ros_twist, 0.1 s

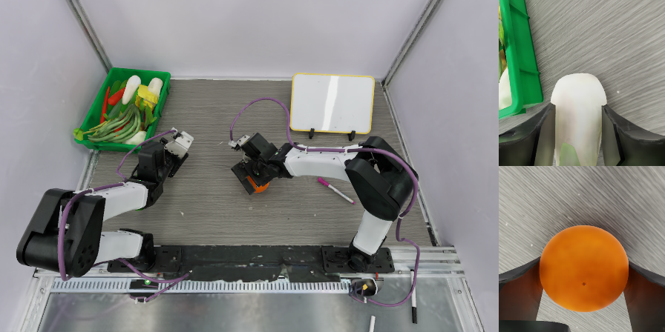R 252 -15 31, 36 32 -88, 66 -75 0, 77. L 323 277 67, 87 -6 -49, -33 -81 -49, 38. Camera -155 20 836, 50 -1 -87, 0 -100 1

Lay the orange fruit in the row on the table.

right_twist: {linear: {x: 0.000, y: 0.000, z: 0.000}, angular: {x: -0.02, y: 0.02, z: 0.00}}
right_gripper: {position: 0.042}
left_twist: {linear: {x: 0.000, y: 0.000, z: 0.000}, angular: {x: 0.00, y: 0.00, z: 0.00}}
left_gripper: {position: 0.000}
